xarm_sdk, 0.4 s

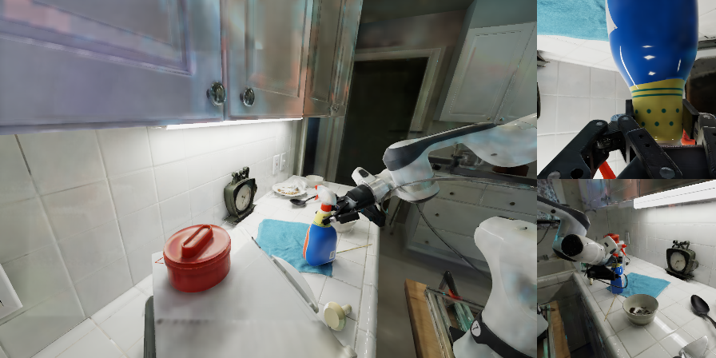R 469 -57 173, 70 56 -46, -63 78 -1, 47. Camera 379 541 504, 42 -85 -34, -89 -45 4
arm.set_servo_cartesian([469.3, -56.9, 172.7, -178.9, 62.9, -140.1])
arm.set_gripper_position(453)

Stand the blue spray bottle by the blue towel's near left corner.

arm.set_servo_cartesian([469.4, -56.0, 171.6, -180.1, 63.0, -141.0])
arm.set_gripper_position(835)
